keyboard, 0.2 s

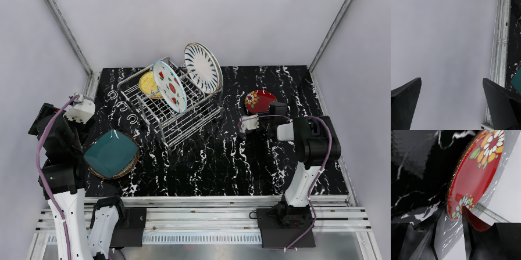R 318 933 623, -13 65 75, -11 -76 64, 20. L -418 602 380, -47 26 84, 66 74 14, 86. Camera 963, -1 86 50, 100 1 0

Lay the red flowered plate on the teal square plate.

R> f3 w4
